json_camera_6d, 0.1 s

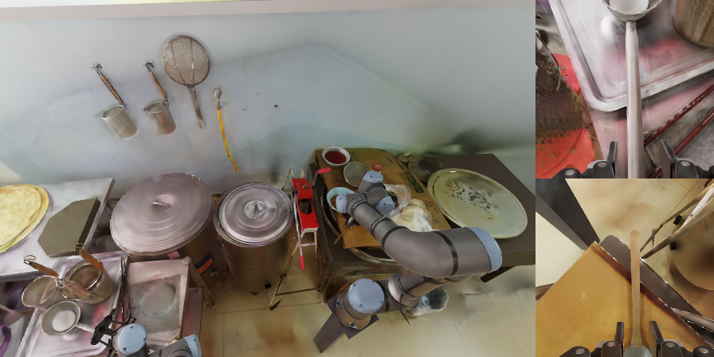R 414 234 1267, -16 78 61, -72 -51 47, 25. L -572 609 949, -56 44 70, 25 -71 65, 40. Camera 1198, 0 -67 -74
{"right": {"position": [0.414, 0.234, 1.267], "rotation": [-0.678, 0.366, -0.637, -0.718, -0.514, 0.469], "gripper": 0.025}, "left": {"position": [-0.572, 0.609, 0.949], "rotation": [-0.787, -0.544, -0.289, 0.252, -0.713, 0.655], "gripper": 0.040}}

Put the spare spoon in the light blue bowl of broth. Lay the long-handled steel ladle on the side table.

{"right": {"position": [0.410, 0.255, 1.287], "rotation": [-0.678, 0.365, -0.639, -0.719, -0.513, 0.469], "gripper": 0.025}, "left": {"position": [-0.579, 0.640, 0.985], "rotation": [-0.789, -0.543, -0.288, 0.252, -0.713, 0.654], "gripper": 0.039}}
